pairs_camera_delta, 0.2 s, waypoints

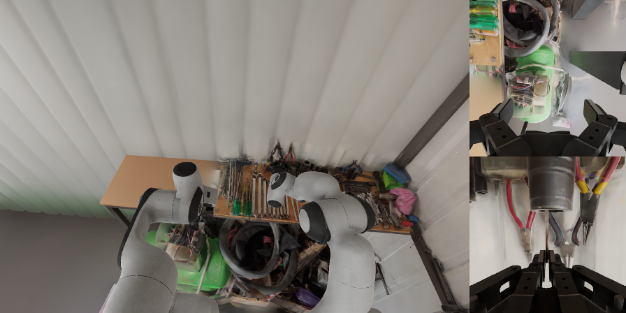R 277 22 1280, 26 -63 73, -96 -19 18, 5. L -150 253 898, 0 66 75, -6 75 -66, 85. Camera 1146, 1 -66 -75

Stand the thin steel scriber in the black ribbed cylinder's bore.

R: position x=-5 y=+3 z=+18 rotation rx=+1.4 ry=-0.8 rz=-0.1 grip=-5
